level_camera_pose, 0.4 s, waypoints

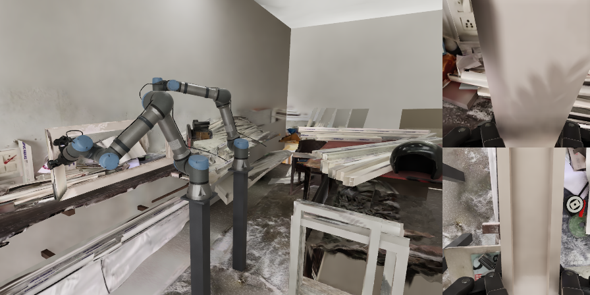R -471 215 1914, -1 100 -2, -86 0 51, 47. L -859 375 1270, -75 49 44, 51 1 86, 52. Camera 600, 0 21 98, 100 0 0
R382554728499600498414500551047 L285594567425549544551501586052

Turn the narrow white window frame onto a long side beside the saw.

R382555728499600499414500551006 L285596568425549544551500586012
